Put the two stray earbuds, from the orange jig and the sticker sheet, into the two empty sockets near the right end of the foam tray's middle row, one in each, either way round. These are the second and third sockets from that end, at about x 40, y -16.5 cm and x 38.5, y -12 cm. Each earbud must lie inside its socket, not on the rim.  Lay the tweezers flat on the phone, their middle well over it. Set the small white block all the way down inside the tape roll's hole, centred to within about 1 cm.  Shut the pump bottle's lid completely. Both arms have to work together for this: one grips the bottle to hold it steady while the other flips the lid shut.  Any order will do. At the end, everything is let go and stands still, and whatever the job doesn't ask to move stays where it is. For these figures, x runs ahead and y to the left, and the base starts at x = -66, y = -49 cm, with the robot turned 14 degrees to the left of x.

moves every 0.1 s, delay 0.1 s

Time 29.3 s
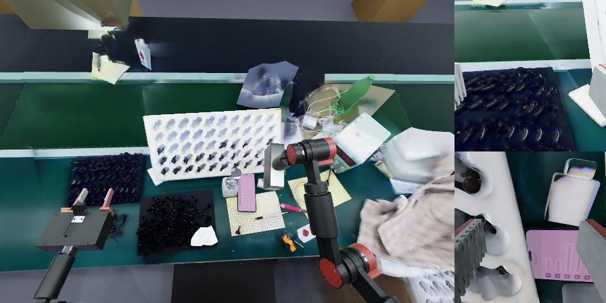C568 R546678297500600509487509401051e569623228 L406653279499536593600503500071e406640139 E500554

R502507485494509501500e499500498
R501503495498503500500e500501499
hold
hold
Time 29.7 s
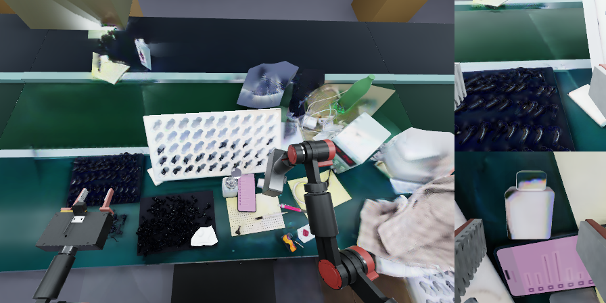C568 R547681291500600501475500403051e569623227 L406653279499536593600503500071e406640139 E500554

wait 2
R500506500
R500512501
R500512502
R500513501
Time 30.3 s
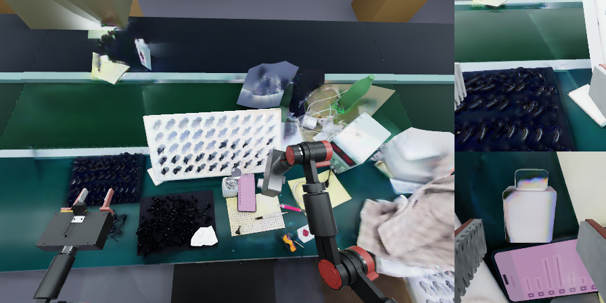C568 R547684292500600500476500403051e569623227 L406653279499536593600503500071e406640139 E500554

R500513501
R500512500500501500500
R500511500
R501511500
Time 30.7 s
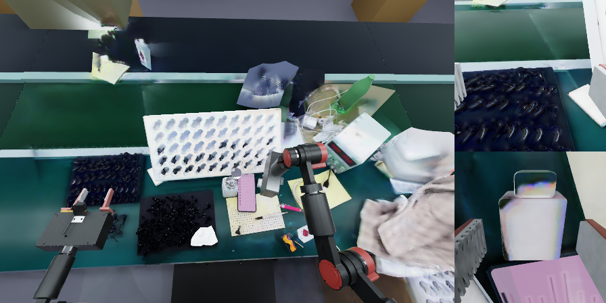C568 R547689292500600501475501403051e569624227 L406653279499536593600503500071e406640139 E500554

R501508500
R500504500
R500502500500500500474
R500501500500500500474
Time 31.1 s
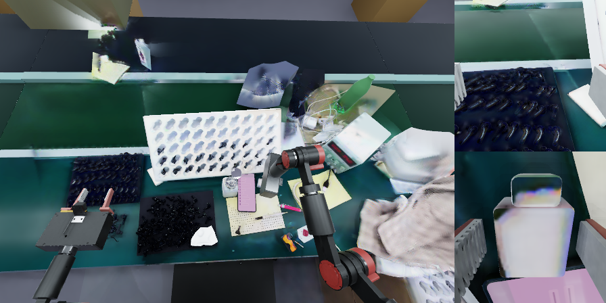C568 R547692292500600501475501403047e570624226 L406653279499536593600503500071e406640139 E500554

R500500500500500500483
R500500500500500500490
R500500500500500500490
R500500500500500500490
R499495500
R500489500
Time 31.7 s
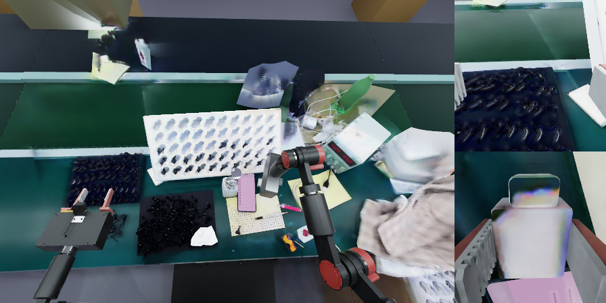C568 R547692292500600500475501403036e570624226 L406653279499536593600503500071e406640139 E500554

R500487500
R500486500
R500486500
R500487500
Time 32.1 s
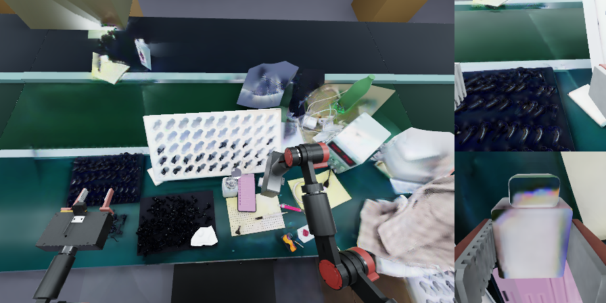C568 R547687292500600500474500403036e569623227 L406653279499536593600503500071e406640139 E500554

R500486500
R500488500
R500494501
hold
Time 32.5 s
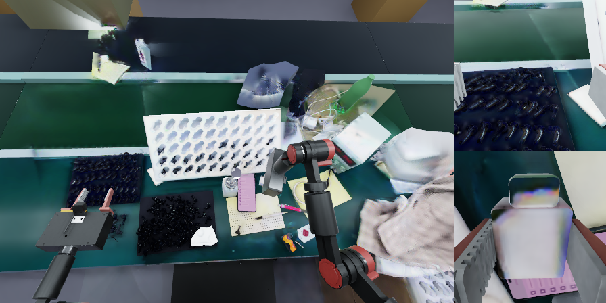C568 R547682292499600500474500403036e569622227 L406653279499536593600503500071e406640139 E500554

hold
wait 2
R509501500e506504499
R534503498499502501490e521514498
R562504494499503502490e537523495
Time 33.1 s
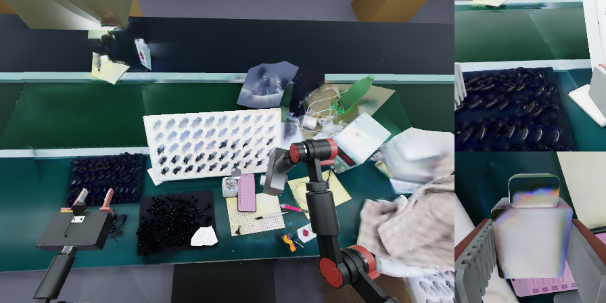C568 R550681292499600500474500403036e572624227 L406653279499536593600503500071e406640139 E500554

R578503488e548528489
R579500481500500499490e551526486
R565498478501498498490e544521484
R541498485e529513488
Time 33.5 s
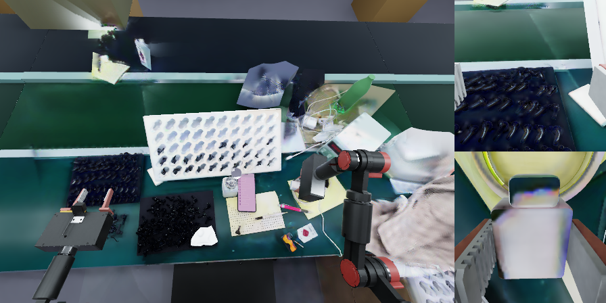C568 R582681286499600500473500404036e589634223 L405653279499536593600503501071e406640139 E500554

R516500494e511504496
R503500499
hold
hold
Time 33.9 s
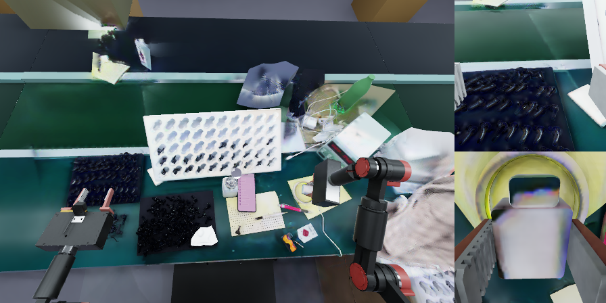C568 R589681283500600501474501404036e595637220 L406653279499536593600503500071e406640140 E500554

hold
R499506499
R498512499
R499510499
R499510500
R499513500
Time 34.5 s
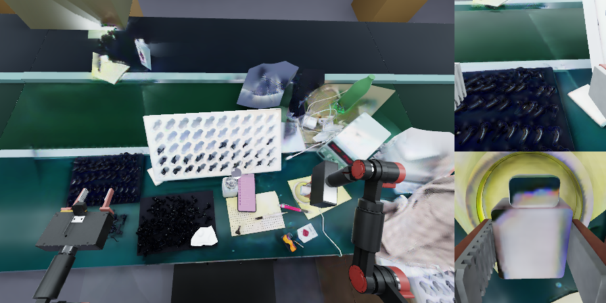C568 R589685283500600501474501403036e595638219 L406653279499536593600503500071e406640140 E500554

R499509499
R499509499
R499512500
R500509500
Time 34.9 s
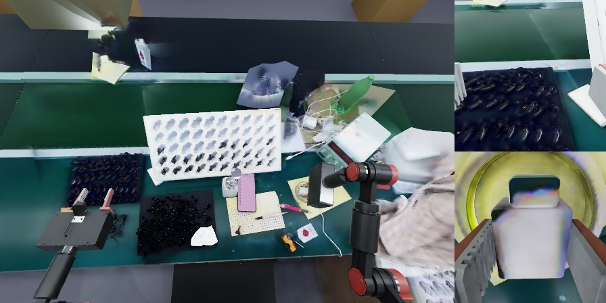C568 R588689283500600501474501403036e595638218 L406653279499536593600503500071e406640139 E500554

R500505500
R500502500500500500514
R500500500500500500513
R500500500500500500507
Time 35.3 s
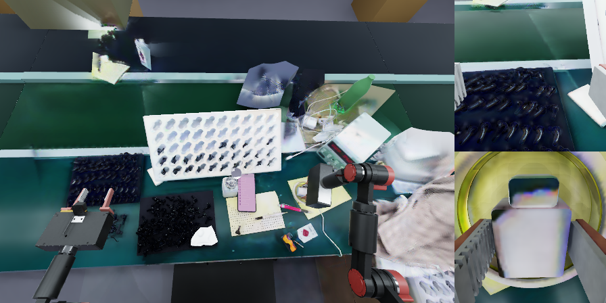C568 R588691283500600501474501403045e595639217 L406653279499536593600503500071e406640140 E500554

hold
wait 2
R500494500
R500488500
R500491500
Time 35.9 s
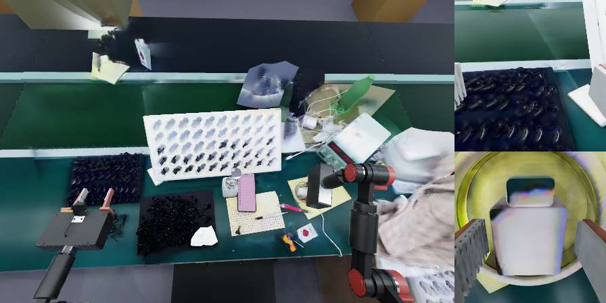C568 R588690282500600500474500403049e595639217 L406653279499536593600503500071e406640139 E500554

R500490500
R500487500
R500486500
R500487500
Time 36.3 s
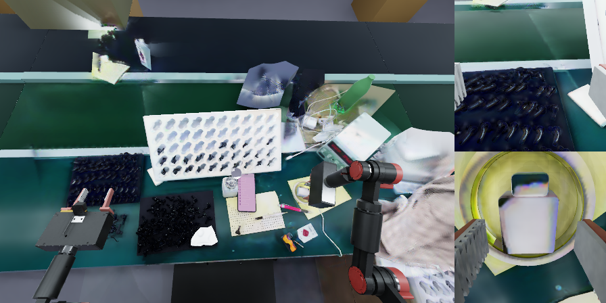C568 R588685282499600500474500403049e595638219 L406653279499536593600503500071e406640139 E500554

R500487501
R500486501
R500492500
hold
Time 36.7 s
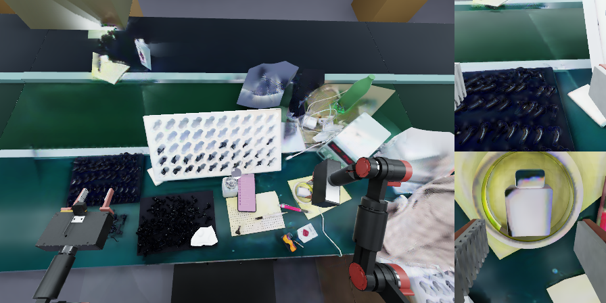C568 R588679283499600501474500403049e595636221 L406653279499536593600503500071e406640139 E500554

hold
hold
R496502498499498499500e498500500
R484506492497495496500e490500499
R470510484495492493500e481500496
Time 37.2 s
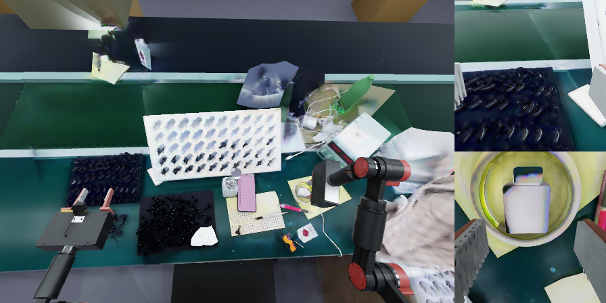C568 R586680282501600499476500403049e593636221 L406653279499536593600503500071e406640139 E500554

R459512477495489489500e474500493
R453512472496486486500e470500490
R452510470497484485500e467498489
R455505472499484484500e466497488
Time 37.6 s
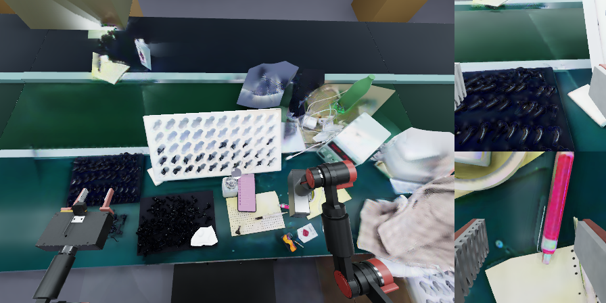C568 R568685272520598495494496400049e582636218 L406653279499536593600503500071e406640139 E500554

R459500475502485484500e467495487
R464496478504486485500e471495487
R471494483505488487500e476495489
R479494489505491491500e482496491
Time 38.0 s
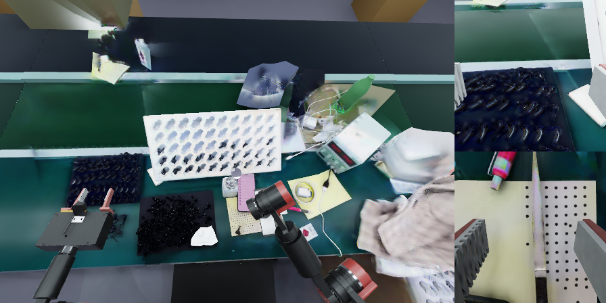C568 R552684262542590504515498401049e569634213 L406653279499536593600503500071e406640139 E500554

R488496494503494495500e489497494
R495498498501498498500e496499498
hold
hold
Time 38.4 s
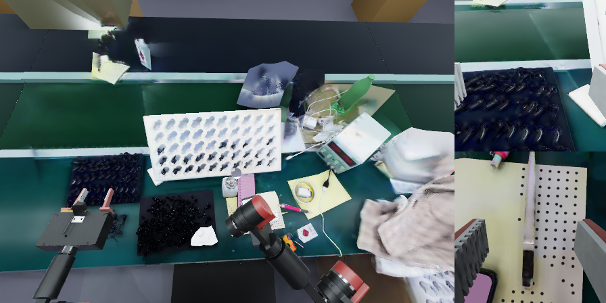C568 R547683259548587510522500402049e565633211 L406653279499536593600503500071e406640139 E500554

hold
hold
R502505501500500500475
R504511501500501500475
R505512501500501500485
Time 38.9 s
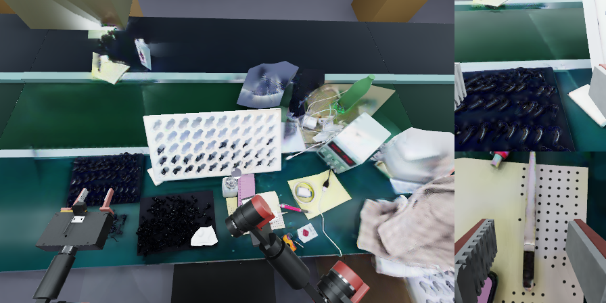C568 R548684259548587511521500402034e565634211 L406653279499536593600503500071e406640139 E500554

R505512502500501500495
R505512502
R504512501
R503511501
